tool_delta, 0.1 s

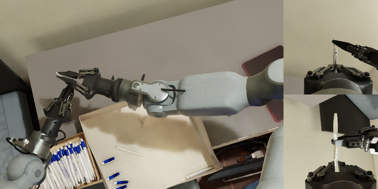R -239 982 327, -95 14 29, -30 -8 -95, 12. L -214 1035 315, 37 4 93, 81 -50 -31, 9. Camera 1248, 0 96 26, 100 0 0

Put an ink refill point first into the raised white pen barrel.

R498499502500500500488 L500500500500500500491
